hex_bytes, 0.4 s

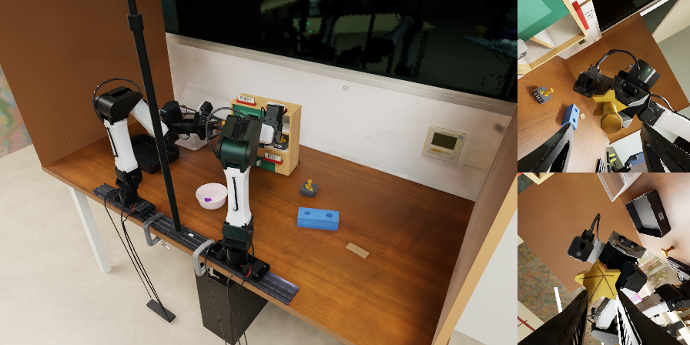R -94 626 1191, -80 13 58, -21 85 -48, 27. L -146 640 1222, 97 -11 -20, -19 -88 -44, 61. Camera 901, 0 57 82, 100 1 0

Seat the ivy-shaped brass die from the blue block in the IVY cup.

7F47F27FC8098097EBFFF7FB7F98108068097F95A5
